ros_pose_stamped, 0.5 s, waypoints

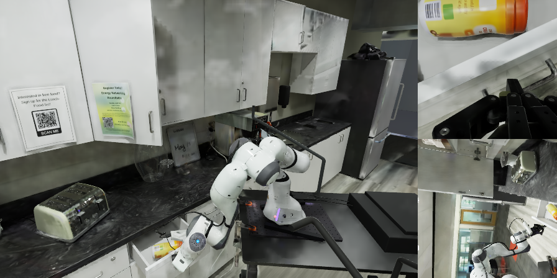R 499 199 -86, 31 -49 -82, -93 -35 -14, 0. Camera 302 1081 883, 6 -94 -33, -100 -7 0
pose: {position: {x: 0.4994, y: 0.1993, z: -0.0859}, orientation: {x: 0.772, y: -0.559, z: 0.281, w: 0.113}}
gripper: {position: 0.0001}

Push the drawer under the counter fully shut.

pose: {position: {x: 0.5723, y: 0.1362, z: -0.0820}, orientation: {x: 0.776, y: -0.491, z: 0.361, w: 0.163}}
